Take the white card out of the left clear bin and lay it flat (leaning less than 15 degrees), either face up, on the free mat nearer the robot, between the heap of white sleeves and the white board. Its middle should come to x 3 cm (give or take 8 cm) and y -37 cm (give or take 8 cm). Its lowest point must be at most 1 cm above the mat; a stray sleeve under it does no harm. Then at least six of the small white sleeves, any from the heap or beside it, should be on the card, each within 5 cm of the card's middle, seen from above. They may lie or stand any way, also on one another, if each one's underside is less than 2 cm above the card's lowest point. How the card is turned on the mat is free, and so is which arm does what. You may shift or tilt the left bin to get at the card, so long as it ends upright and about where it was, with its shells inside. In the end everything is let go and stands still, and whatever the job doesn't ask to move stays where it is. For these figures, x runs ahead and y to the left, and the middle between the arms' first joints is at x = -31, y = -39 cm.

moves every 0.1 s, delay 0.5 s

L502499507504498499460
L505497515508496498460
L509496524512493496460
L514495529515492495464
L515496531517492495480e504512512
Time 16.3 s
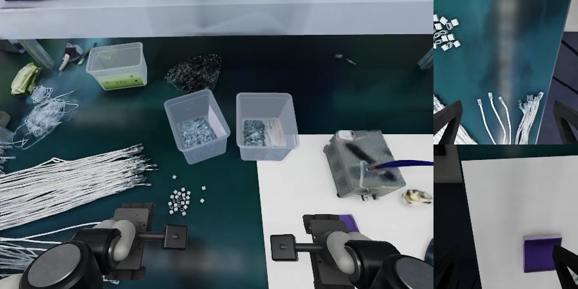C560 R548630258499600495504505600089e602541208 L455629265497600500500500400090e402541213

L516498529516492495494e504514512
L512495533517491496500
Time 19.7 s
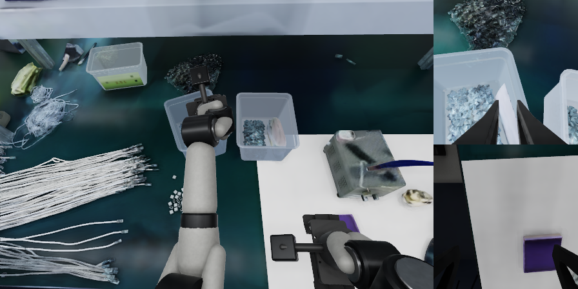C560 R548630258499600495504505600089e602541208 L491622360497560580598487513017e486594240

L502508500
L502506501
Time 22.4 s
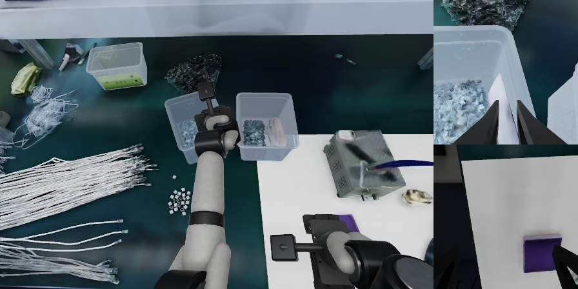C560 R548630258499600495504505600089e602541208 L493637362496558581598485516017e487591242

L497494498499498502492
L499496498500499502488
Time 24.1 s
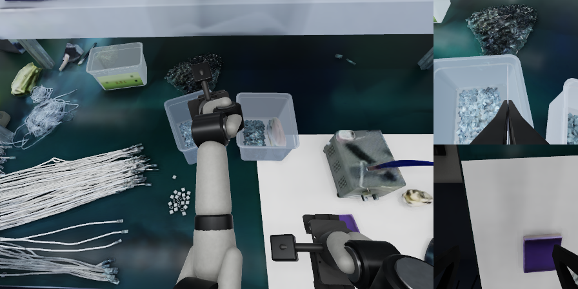C560 R548630258499600495504505600089e602541208 L489616358486558580597492523001e492592239

hold
hold
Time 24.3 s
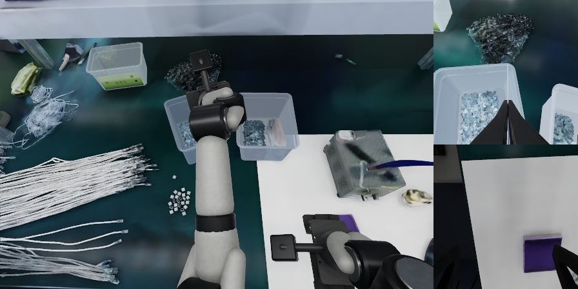C560 R548630258499600495504505600089e602541208 L490608357486557581597492522001e493591238

hold
hold
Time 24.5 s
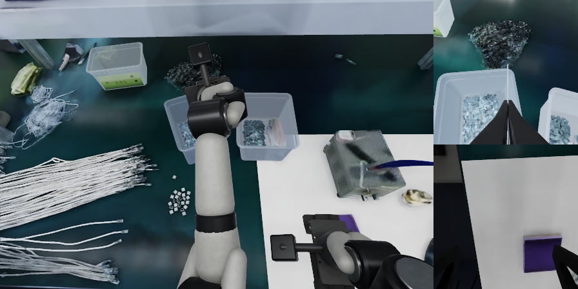C560 R548630258499600495504505600089e602541208 L490605357486556582597492522001e493591238

hold
hold
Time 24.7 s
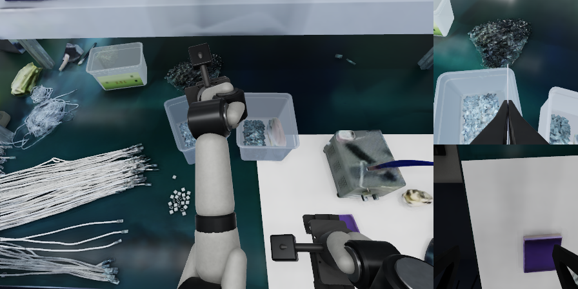C560 R548630258499600495504505600089e602541208 L490605357486556581597492522001e493591238

hold
L502500489501503502500
L503500477502507505500
L503505468502510507500
L500513464500511508500
L501512467500510507500e487529472
L502507468502511507500e488526472
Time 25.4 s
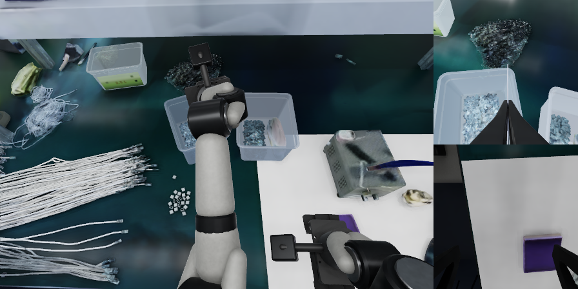C560 R548630258499600495504505600089e602541208 L490604356486556582597492522001e493592238

L504506466502511507500
L504507469501510507500
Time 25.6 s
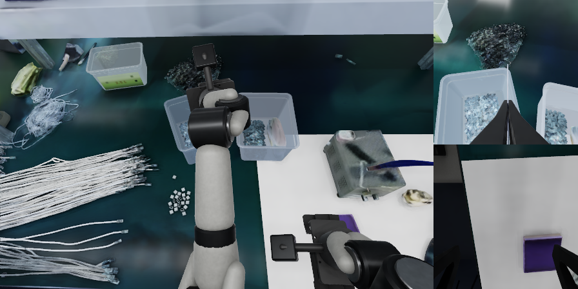C560 R548630258499600495504505600089e602541208 L492601351489552584599496516001e491598234

L502511469501511508500
L504510466502513509500
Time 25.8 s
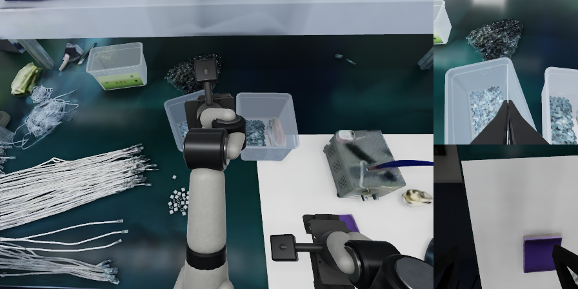C560 R548630258499600495504505600089e602541208 L491603343492551585600502508001e487605228

L503510473501510508500
L503514474501511508500
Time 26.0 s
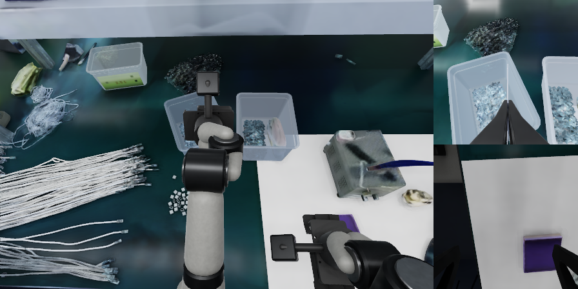C560 R548630258499600495504505600089e602541208 L492603337496549587600506501001e484610223

L505514470502514509500
L504511476502510507500e473507478
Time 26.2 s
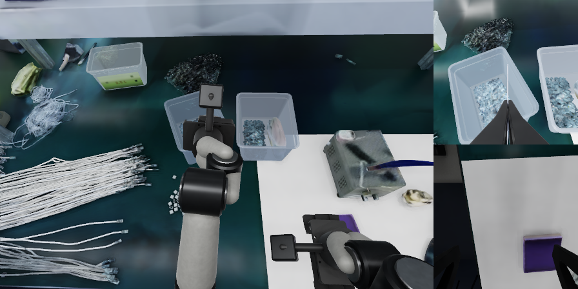C560 R548630258499600495504505600089e602541208 L493604331500548588599511494001e479614218

L504516478501510508500e473504477
L508515473503514509500
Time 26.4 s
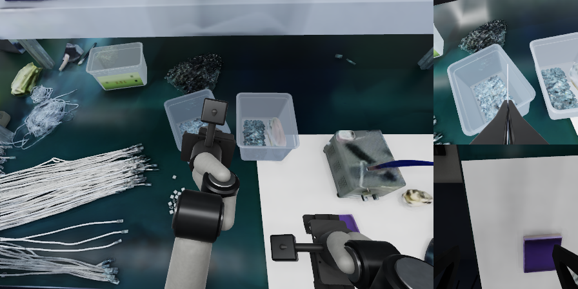C560 R548630258499600495504505600089e602541208 L493605324505546589598517486001e472618214

L504512480502511507500
L503520480501510508500
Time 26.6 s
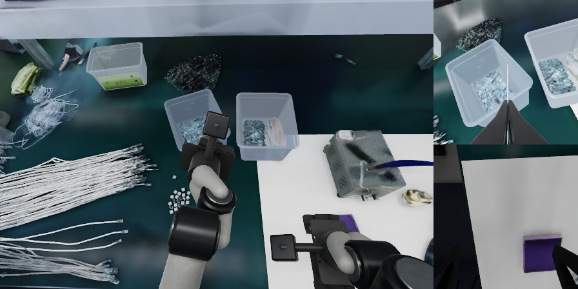C560 R548630258499600495504505600089e602541208 L494607319509545589595522479001e465620210

L507519476503514509500
L504514482501510507500
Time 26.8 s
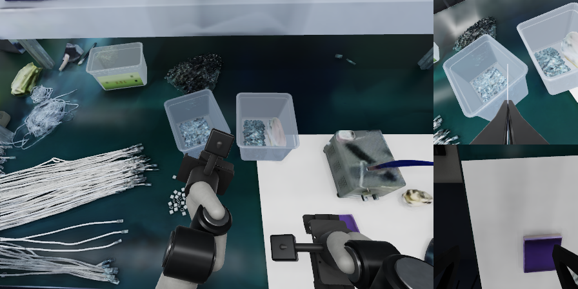C560 R548630258499600495504505600089e602541208 L494610313512545588592528473001e458621205

L504521481500510507500
L507520479503514508500
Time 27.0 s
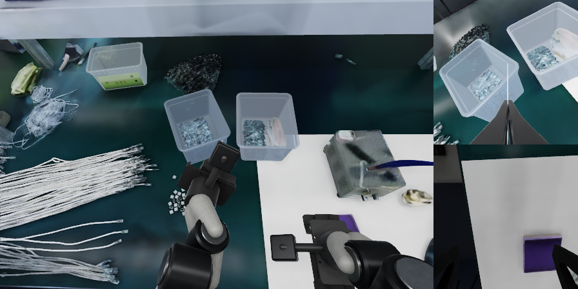C560 R548630258499600495504505600089e602541208 L496612308518543588588534466001e452621201

L504528474503517513500
L504530474503516512500
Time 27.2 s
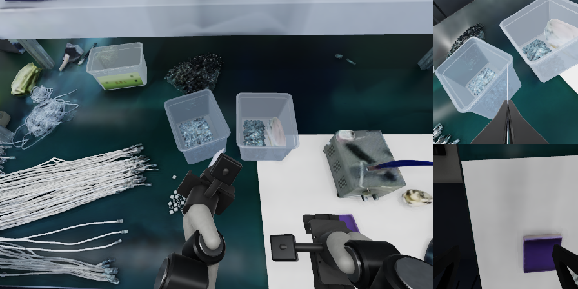C560 R548630258499600495504505600089e602541208 L496614305522542588583539461001e446621198

L506529473503517512500
L504530474503516512500
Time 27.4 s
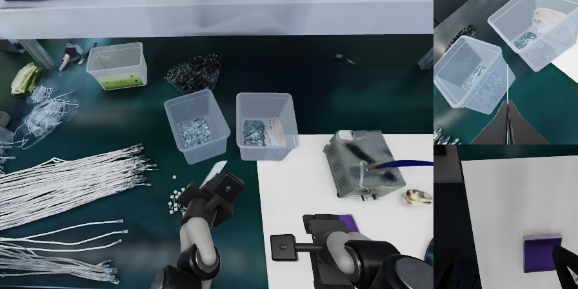C560 R548630258499600495504505600089e602541208 L497618301526543586578543455001e437618196

L505533474501515512500
L504530477501514511500e480477507
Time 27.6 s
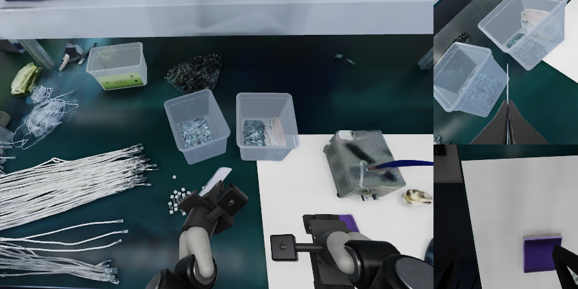C560 R548630258499600495504505600089e602541208 L499622296532542585571549449001e428613196

L502525483501510507500e486483508
L497519492502505505500
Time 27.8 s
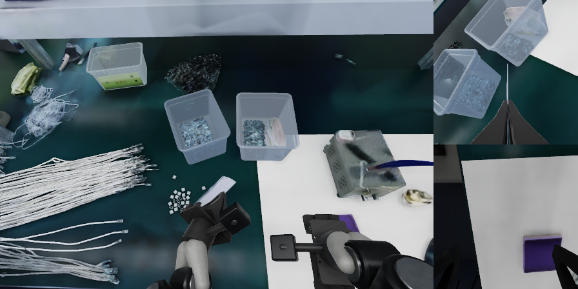C560 R548630258499600495504505600089e602541208 L500626291539541582561556443001e421609195

L498519495501502503500
L500519494
